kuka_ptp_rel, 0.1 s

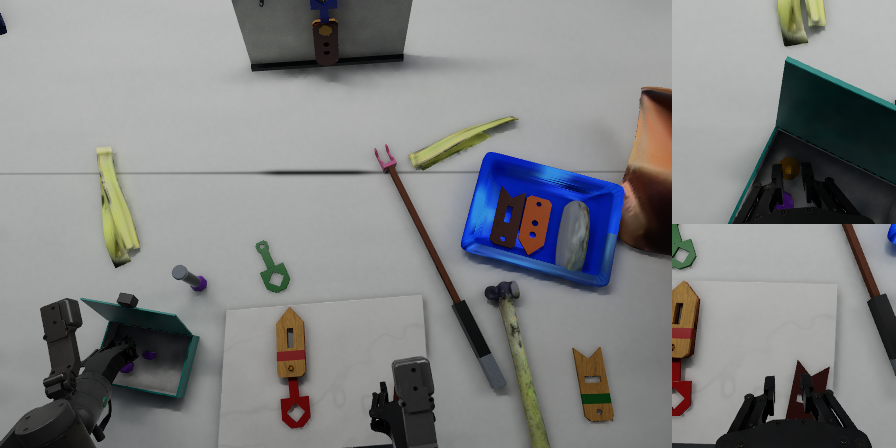R joints 91 38 -111 -120 133 1 -67, 430 -63 128, 58 10 -81, 16 -99 0, 24. L joints -73 68 96 -97 -125 18 49, 491 398 51, 50 19 -85, 36 -93 0, 18. Camera 451 8 864, 30 3 -95, 2 -100 -2

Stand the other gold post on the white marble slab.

R: GRIP(24.8)
L: PTP_REL {A1 0.55, A2 -0.47, A3 0.29, A4 0.64, A5 0.40, A6 -0.59, A7 -0.58}
L: GRIP(17.2)
